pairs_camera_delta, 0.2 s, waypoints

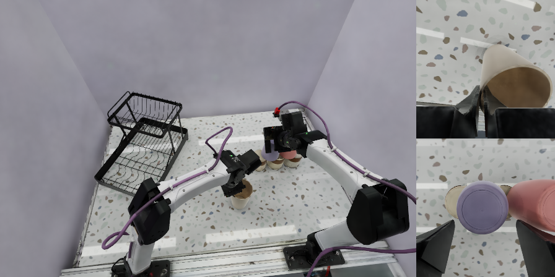R 284 32 861, -4 -6 100, 99 -11 3, 83. L 87 205 787, -1 34 94, 94 -33 13, 5. Camera 873, -3 -63 -78

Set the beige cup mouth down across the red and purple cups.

R: position x=-17 y=-9 z=-51 rotation rx=-1.1 ry=-7.3 rz=+3.9 grip=+1 | L: position x=+7 y=-42 z=-33 rotation rx=+5.1 ry=+9.9 rz=-7.3 grip=-5
